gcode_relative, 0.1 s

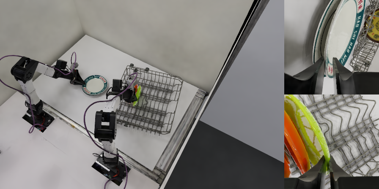R 406 -210 121, 73 -36 -58, -21 -93 31, 5. L 354 222 38, 53 -66 -53, 29 -45 85, 15. Camera -151 -598 1257, 45 28 -85, 53 -85 0

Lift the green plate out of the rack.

T1 G91 G1 X-1.4 Y-2.7 Z8.3 A0.6 B-1.1 C-0.1 S0.0
T2 G91 G1 X-2.4 Y2.4 Z1.6 A0.1 B-0.3 C0.6 S14.0
